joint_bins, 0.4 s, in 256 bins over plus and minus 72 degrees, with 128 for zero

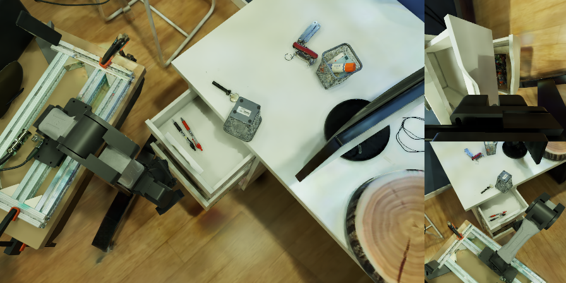R joints -7 135 40 17 -30 25, 257 73 -74, 23 48 -85, -41 -74 -53, 0. Camera 508 -100 1031, -12 26 -96, 90 43 0

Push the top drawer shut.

133 140 130 147 124 137 0
